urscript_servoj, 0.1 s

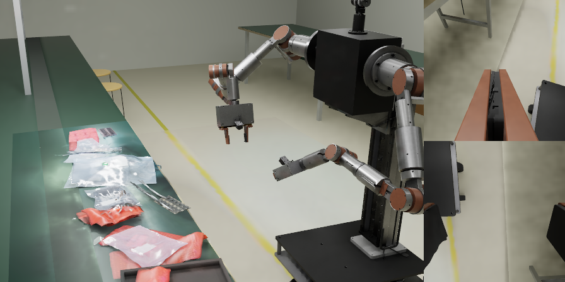R joints -47 71 57 -105 55 112 -25, 500 -142 165, 1 27 -96, 100 -2 0, 72. L joints -96 -55 165 -127 13 42 -34, 434 98 100, 30 -77 -57, -93 -36 0, 0. Torso joints 542. Base. Camera 1231 1629 858, -31 -89 -34, -94 33 0
servoj([-0.8207, 1.2450, 0.9951, -1.8278, 0.9564, 1.9514, -0.4369]) # right
rq_move(0) # right
servoj([-1.6779, -0.9627, 2.8871, -2.2193, 0.2264, 0.7408, -0.5902]) # left
rq_move(255) # left
set_torso([0.542])
set_base([0.000, 0.000, 0.0000])

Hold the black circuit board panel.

set_base([0.009, 0.004, 0.0000])
